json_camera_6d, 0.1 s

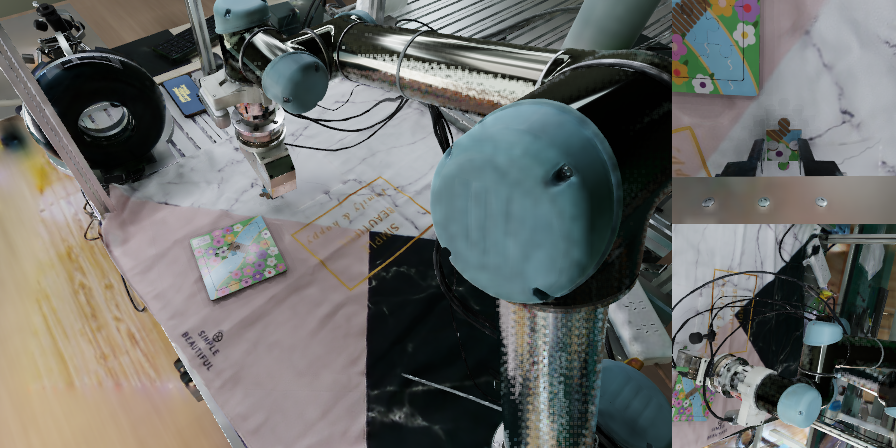R -136 -73 869, -2 60 80, -50 -70 51, 28. Camera 696, 3 -60 -80
{"arm": {"position": [-0.136, -0.073, 0.869], "rotation": [-0.865, 0.390, -0.316, -0.501, -0.697, 0.512], "gripper": 0.028}}

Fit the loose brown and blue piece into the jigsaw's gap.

{"arm": {"position": [-0.138, -0.072, 0.868], "rotation": [-0.844, 0.416, -0.340, -0.537, -0.679, 0.501], "gripper": 0.022}}
